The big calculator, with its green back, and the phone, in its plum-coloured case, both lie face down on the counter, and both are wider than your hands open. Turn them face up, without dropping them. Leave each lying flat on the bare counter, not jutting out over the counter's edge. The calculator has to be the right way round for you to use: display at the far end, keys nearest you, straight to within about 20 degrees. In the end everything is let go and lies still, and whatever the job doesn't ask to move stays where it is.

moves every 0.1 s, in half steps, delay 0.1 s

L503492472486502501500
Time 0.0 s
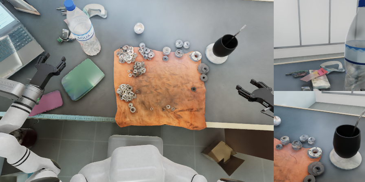C577 R610644293467557575593503538062e617633196 L425642318524526593597501474062e419657208

L505484442470504501500
L500482454478504507500
L498484454478504509500
L503484440470502503500
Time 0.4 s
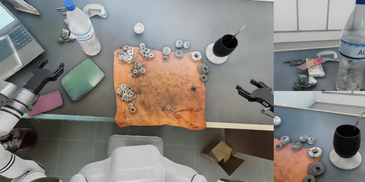C577 R610644293467557575593503538062e617633196 L426640308527542587596493474062e407649208

L500484456478502507500
L500484454478502509500
L503482438470500503500
L498484456478502507500
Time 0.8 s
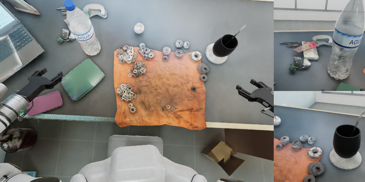C577 R610644293467557575593503538062e617633196 L427636296527558577596488475062e396634209

L498484456476500509500
L501482438468494506500
L498482456480498509500
L496484456478496509500
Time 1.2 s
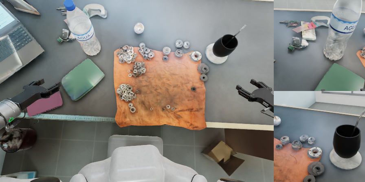C577 R610644293467557575593503538062e617633196 L427633287523571567597488479062e388617210

L501482440468492508500
L498484460480496509500
L496484460481496511500e497414486
L501484442471492511500e505392482
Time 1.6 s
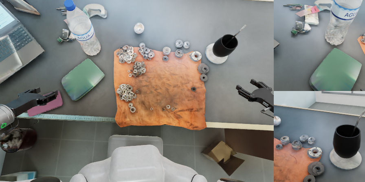C577 R610644293467557575593503538062e617633196 L428631277519582554598488485062e386601210

L496486460479494511500
L494488466483494511500
L498490458478492509500
L500486458479494511500
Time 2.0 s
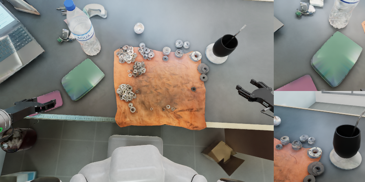C577 R610644293467557575593503538062e617633196 L428628268511591541599492492062e388586208

L499490476488496507500e515450487
L499492480490498506500e515460485
L499494478488496507500
L499494480490496506500
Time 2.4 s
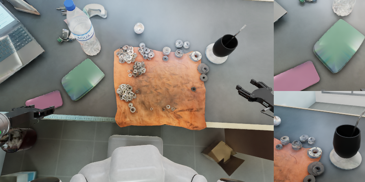C577 R610644293467557575593503538062e617633196 L428626264506594533600496495062e390577207

L497494482492496504500
L499496482492498504500
L499496484492498504500
L499496484492498504500
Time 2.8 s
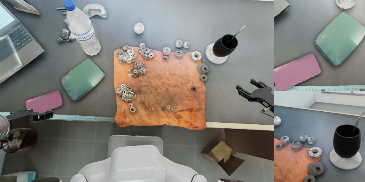C577 R610644293467557575593503538062e617633196 L428626260503596528600498496062e393572207

L499496486492498504500
L500498492e510482492
hold
hold
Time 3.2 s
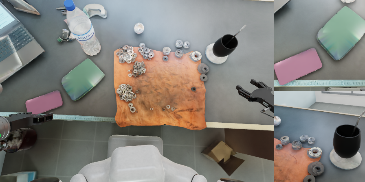C577 R610644293467557575593503538062e617633196 L428625258500597525600500497062e394569206

hold
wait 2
L499514526502490500500
L501530552502480500500
L497536562502478502500
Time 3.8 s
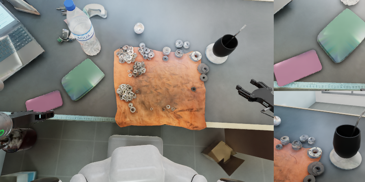C577 R610644293467557575593503538062e617633196 L429628264500597526600499504062e397565206

L497536562502478504500
L497536562502478504500
L497536560502478504500
L497536560502478506500
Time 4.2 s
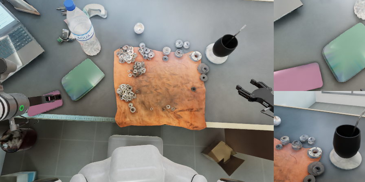C577 R610644293467557575593503538062e617633196 L429635277495596528598499520062e407554208

L495538560502478506500
L495540558502478504500
L493542558500476504500
L493540558500476504500
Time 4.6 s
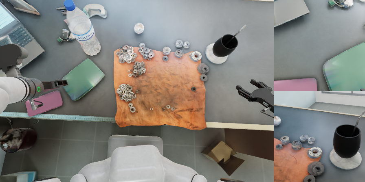C577 R610644293467557575593503538062e617633196 L429642290489595529594500535062e422545218

L495540560500478504500
L495542558500478504500
L497542560500478504500
L497542558500480502500
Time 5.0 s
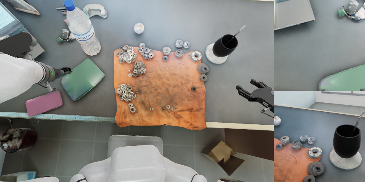C577 R610644293467557575593503538062e617633196 L429649303483594528587500550062e434545232

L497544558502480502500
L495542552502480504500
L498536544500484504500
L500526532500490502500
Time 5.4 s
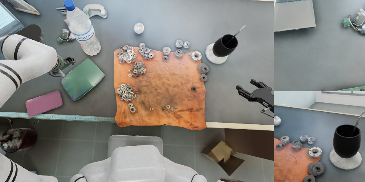C577 R610644293467557575593503538062e617633196 L429656314479594528579500561062e442549244

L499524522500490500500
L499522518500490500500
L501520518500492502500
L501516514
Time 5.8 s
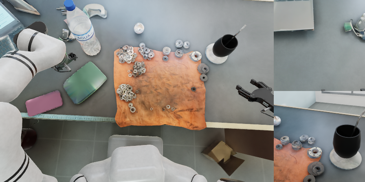C577 R610644293467557575593503538062e617633196 L429660319476593527575500566062e445553250

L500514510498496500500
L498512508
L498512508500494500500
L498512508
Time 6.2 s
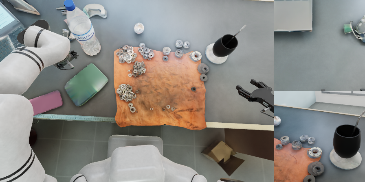C577 R610644293467557575593503538062e617633196 L429662321476593526573500569062e447556253

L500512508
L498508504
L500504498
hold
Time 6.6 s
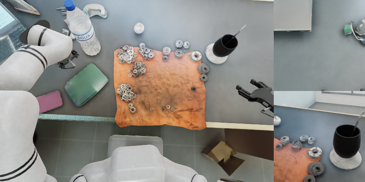C577 R610644293467557575593503538062e617633196 L429663322475593526572500569062e448557254

hold
L514512489498498498500
L527520479496498496500
L535526474494500494500
L533528474494500494500
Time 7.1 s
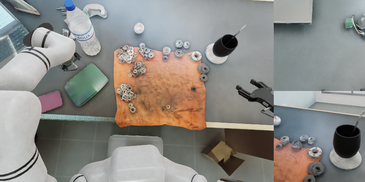C577 R610644293467557575593503538062e617633196 L433666319477594524572499570062e449557254

L521526481
L511522487
L515514485498504500500
L523506479498506500500
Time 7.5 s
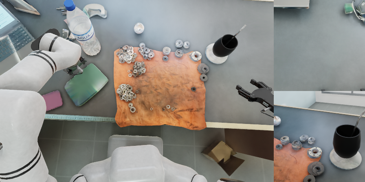C577 R610644293467557575593503538062e617633196 L437670316479595522572500570062e450557254

L537502476500520500500
L545500476500532500500
L546498468500536500500
L543498468502536500500
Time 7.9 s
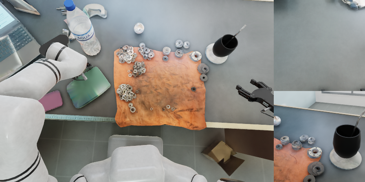C577 R610644293467557575593503538062e617633196 L445671311483595526584500555062e451554251

L542498464498536498500
L540498462496534498500
L536498462494532496500
L534500458494534496500
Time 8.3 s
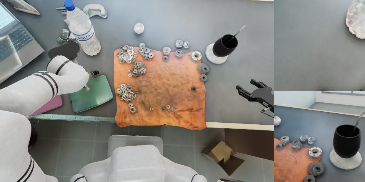C577 R610644293467557575593503538062e617633196 L453671304491596527595500531062e448551247

L528500457494534496500
L526500451492534498500
L526498453494534498500
L520500449494534500500
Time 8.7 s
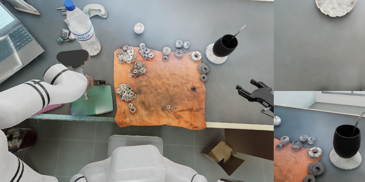C577 R610644293467557575593503538062e617633196 L459671295498597524600500506062e443549244

L510500451492522500500
L502500460494510498500
L497500474
L499500476496500500500
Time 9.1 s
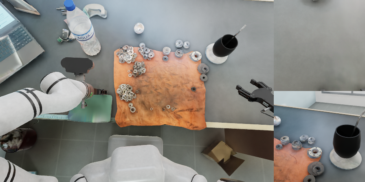C577 R610644293467557575593503538062e617633196 L460671287501598520600500496062e440548241

L497500480
L495500478496500500500
L495500480
L497500486
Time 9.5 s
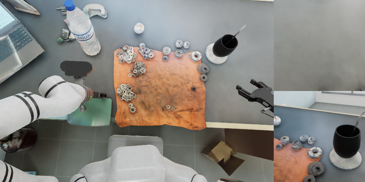C577 R610644293467557575593503538062e617633196 L460671284501598518600500496062e439547240

L497500486
L497500486
L497500486
L498500490
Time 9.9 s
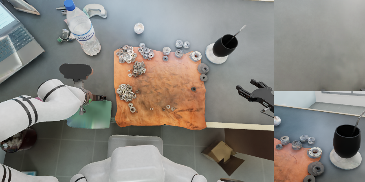C577 R610644293467557575593503538062e617633196 L460671281501598518600500496062e439546239

L498500494
L498500496
hold
hold
